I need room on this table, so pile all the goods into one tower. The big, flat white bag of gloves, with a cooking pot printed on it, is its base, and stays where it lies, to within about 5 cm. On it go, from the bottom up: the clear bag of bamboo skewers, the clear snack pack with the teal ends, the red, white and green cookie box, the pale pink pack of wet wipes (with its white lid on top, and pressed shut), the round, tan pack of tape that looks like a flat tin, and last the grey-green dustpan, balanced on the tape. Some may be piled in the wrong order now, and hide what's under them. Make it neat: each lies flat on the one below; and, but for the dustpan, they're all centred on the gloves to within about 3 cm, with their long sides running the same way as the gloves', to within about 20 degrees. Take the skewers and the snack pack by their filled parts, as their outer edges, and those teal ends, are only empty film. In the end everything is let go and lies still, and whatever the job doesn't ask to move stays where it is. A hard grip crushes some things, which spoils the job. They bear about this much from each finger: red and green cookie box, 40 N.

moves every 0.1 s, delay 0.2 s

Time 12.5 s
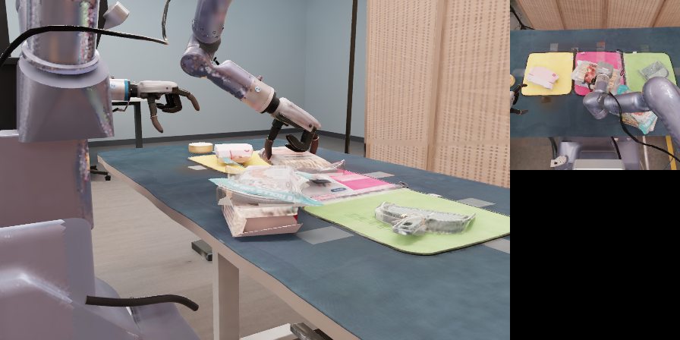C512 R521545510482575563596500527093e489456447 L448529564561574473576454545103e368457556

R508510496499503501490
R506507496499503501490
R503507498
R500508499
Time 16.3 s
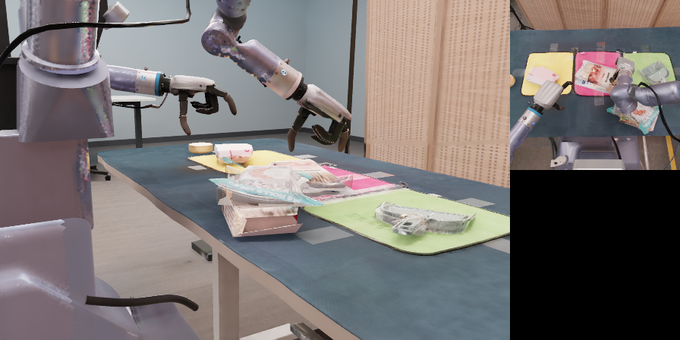C512 R532537490483575564597504522097e501446431 L474527523543578456590460517103e387459559

R511492466499498499500 L516500466499507501500
R511493466e508491467 L516499466499506502500
R511493466e507492466 L515499466499506502500
R511493466500499499500 L515500465499507501500
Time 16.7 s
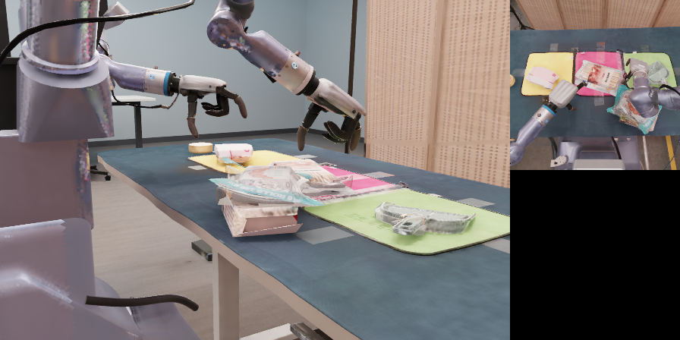C512 R537534475482576563597503524097e506440419 L481527509536579451592462507103e396462558

R510492467 L515500465499507501500
R510494465 L515500466499507502500
R511494465500498499500 L515500466499507502500
R511494465 L515500466500507501500
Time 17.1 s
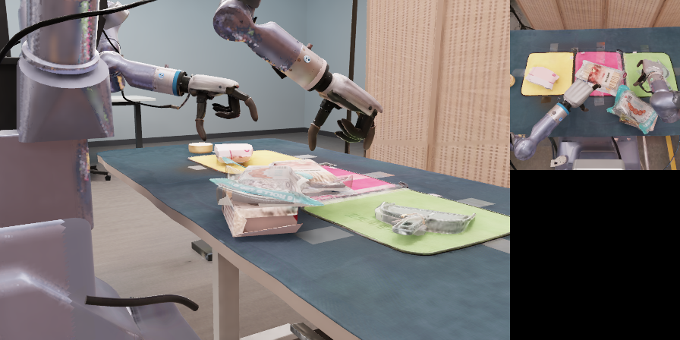C512 R540532462482575563597503525097e508437406 L487527495530580448593464499103e405465556

R511494464 L514501465500507501500
R510494465499499499500 L513502465499506502500
R510494465 L511504465499505502500
R510494465499498499500 L509505464500505501500
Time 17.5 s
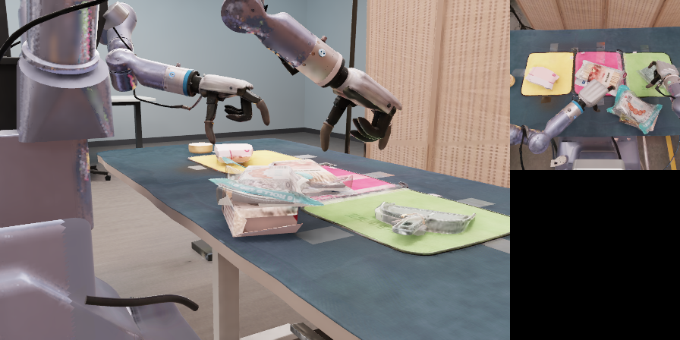C512 R544530450481575563596502527097e507433395 L492527484524580445594466491103e414467552

R510493465 L507506463500505501500
R510494464 L506506464499505501500
R507496477 L504503478
R507497480 L503503481500502500500
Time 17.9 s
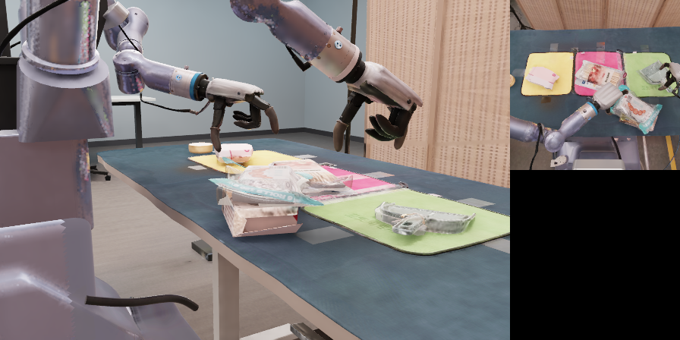C512 R547527435480575563596501529097e503427383 L496530468518581444593468484103e424471545

R506496483499498499500 L504504480500502500500
R509495479 L503504477
R506496487 L502503486500502501500
R504497493 L502502489
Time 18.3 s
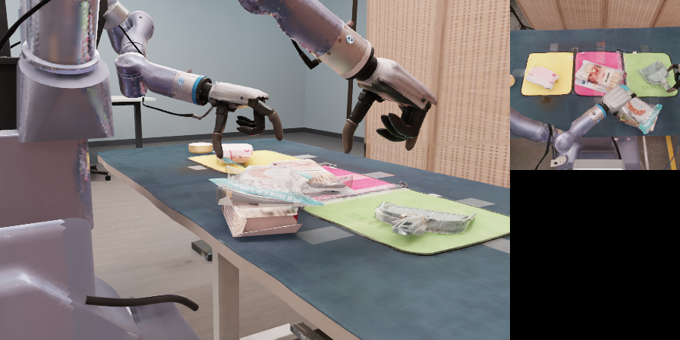C512 R549527428480576562596501529097e500425378 L498531461516580443593468482103e428474540

R503497497 L503502490
R504497497 L502501489500501500500
R504498497 L502501491
R504498498 L502501492500501500500
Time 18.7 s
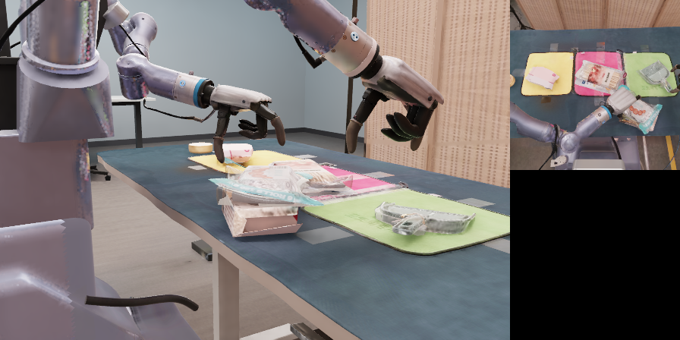C512 R549526425480576562596502529097e499424375 L498533456514581443593469480103e430475536

R503497498 L501501492
R503497498 L501501492
R503497498 L501501493500501500500
R503498499 L501500496
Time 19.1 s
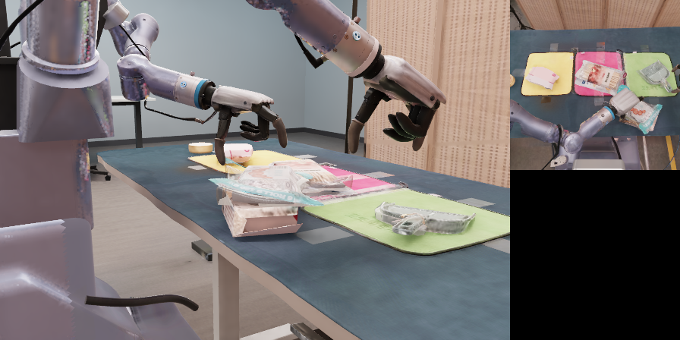C512 R550526423480576562596501529097e498424375 L499533452514581442593469479103e432476534

R503498499
R503498500
R503498500
R503498500
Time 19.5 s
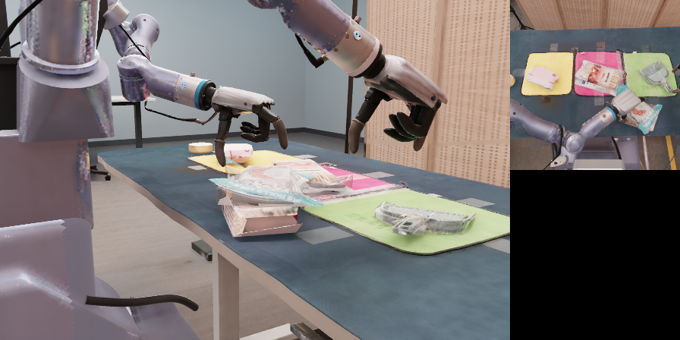C512 R550526423480576562596501529097e498424374 L499533451514581443592469478103e432476533

R502498500
hold
hold
hold
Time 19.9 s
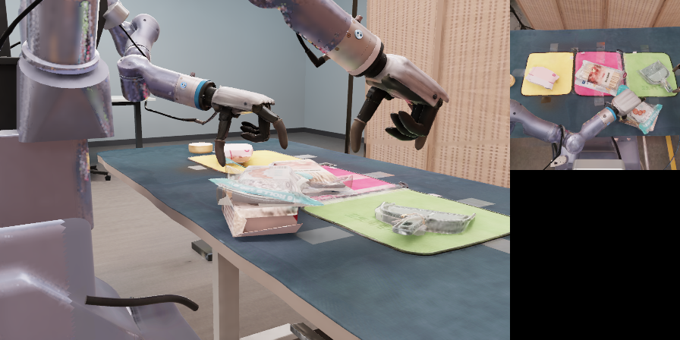C512 R551525423480576561596501530097e498423374 L499533451513581442592469478103e432476533

hold
L500505500
L501510500
L500516500
L499520500
L500518500
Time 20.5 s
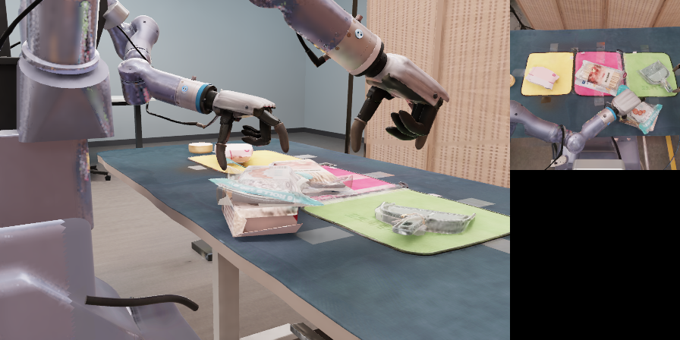C512 R551525423480576561595501530097e498423374 L500536451514580442593469478103e432478532

L502514499
L506508498e507498494
L509504497e510495493
L511501498501501501500
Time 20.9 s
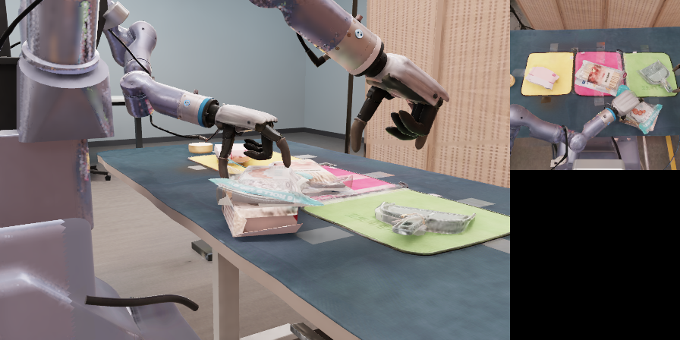C512 R551525423480576561595501530098e498423374 L501542450513580442593469479103e432480530

L511502498501500502500
L508503499501500506500
L504504500502500509500
L502504500503500510500
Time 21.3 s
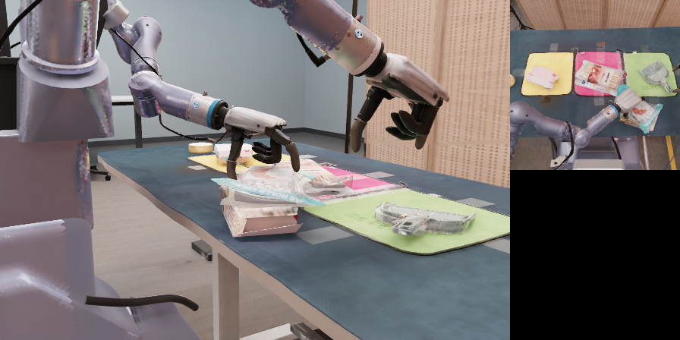C512 R551525423480576561595501530098e498423374 L505543449511581443593472478103e436478527

L502504500503500510500
L502503500502500508500
L501502501501500506500
L500502501501500503500e508489496
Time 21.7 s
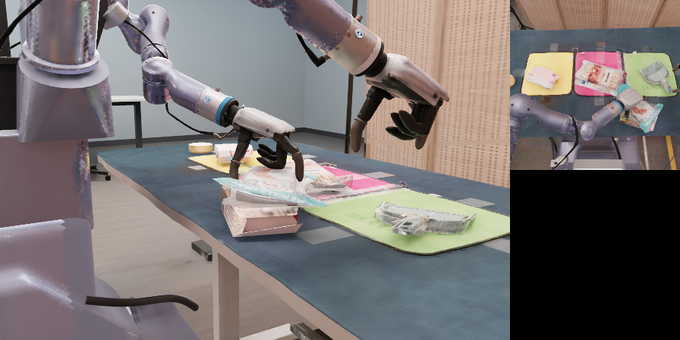C512 R551525423480576561595501530098e498423374 L506545449500584445596486477103e440472526

Le505493497
L500501502501501500460
L500501502501500500460
L500501502501500500460
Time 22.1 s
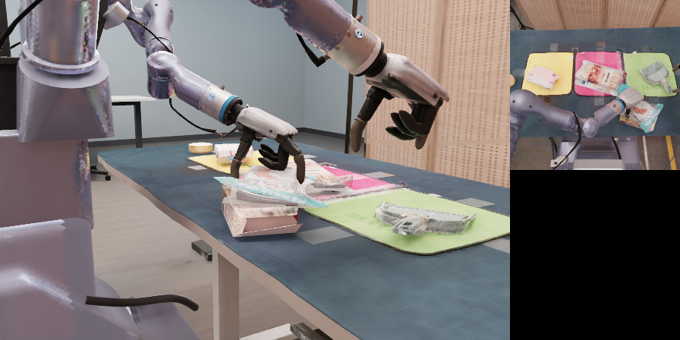C512 R551525423480576561595501530098e498423374 L506545449496584446597490477100e443468525

L500500501500500500460
L500500501500500500460
L500498501
L500495500
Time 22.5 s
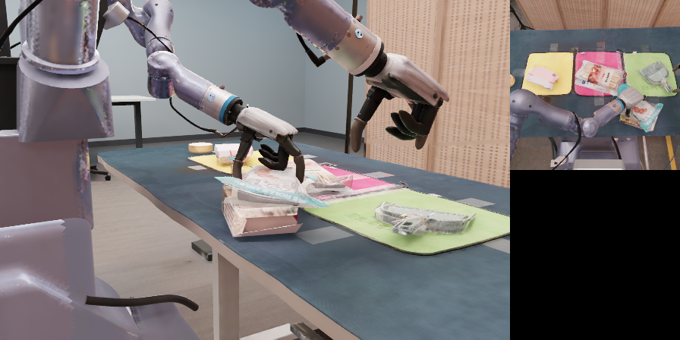C512 R551525423480576561595501530098e498423374 L506545449496584446597490477097e443468525

L501486500
L501478500
L503479500
L503485500
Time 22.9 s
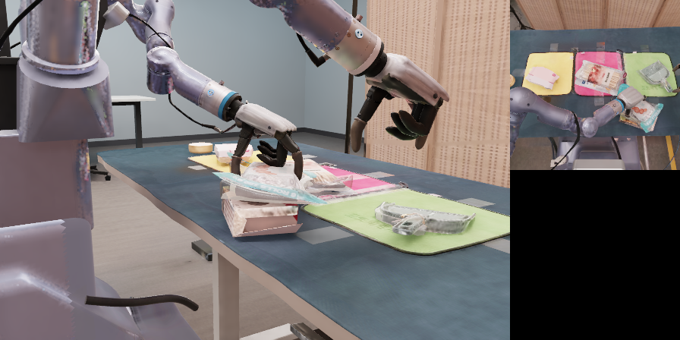C512 R551525423480576561595501530098e498423374 L505542449495584446597490476097e444466525

L502492499
L502495499
L501497499
L501497499
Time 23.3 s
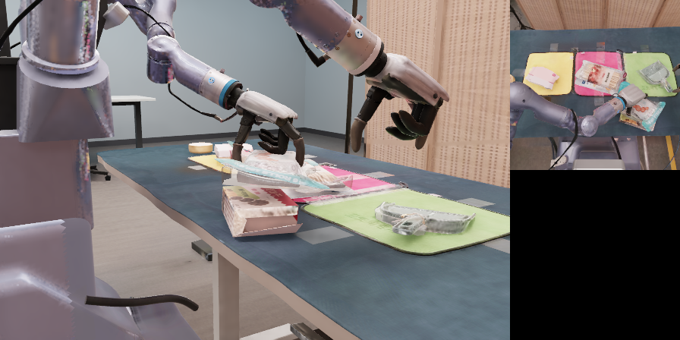C512 R551525423480576561595501530098e498423374 L506538449496584446597490477097e445462526

L501498499
L501498499
L501498499
hold
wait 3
